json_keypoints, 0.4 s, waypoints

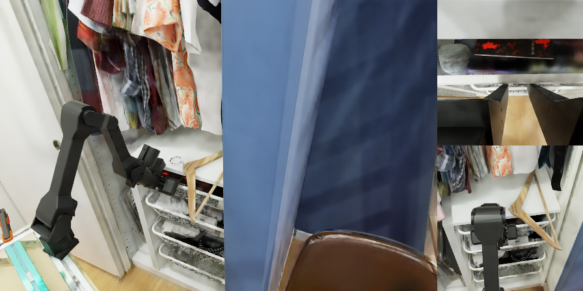R 401 -43 -82, 61 -1 -79, -1 -100 1, 26. Camera -246 -594 674, 74 35 -57, 41 -91 -2
{"arm": {"points": [327.2, -41.1, 12.5, 400.7, -19.9, -82.7, 400.3, -65.7, -82.2]}}

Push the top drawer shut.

{"arm": {"points": [336.0, -42.2, 12.1, 410.9, -19.1, -81.9, 410.9, -66.7, -81.5]}}
